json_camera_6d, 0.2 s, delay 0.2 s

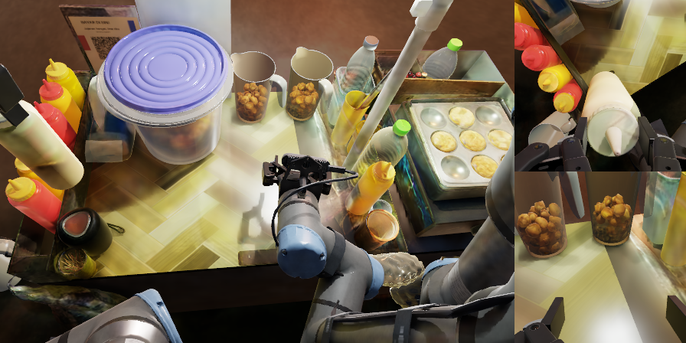R 90 -23 758, 8 -50 86, 99 14 -1, 87. L -313 -79 395, -4 47 88, 89 43 -18, 46. Camera 743, 6 -49 -87
{"right": {"position": [0.090, -0.023, 0.758], "rotation": [0.119, -0.855, -0.506, 0.990, 0.142, -0.008], "gripper": 0.087}, "left": {"position": [-0.313, -0.079, 0.395], "rotation": [0.463, -0.775, 0.431, 0.885, 0.428, -0.181], "gripper": 0.046}}

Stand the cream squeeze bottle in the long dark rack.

{"right": {"position": [0.090, -0.024, 0.757], "rotation": [0.120, -0.854, -0.506, 0.990, 0.143, -0.007], "gripper": 0.087}, "left": {"position": [-0.403, -0.030, 0.376], "rotation": [-0.006, -0.868, 0.496, 0.998, 0.027, 0.058], "gripper": 0.006}}
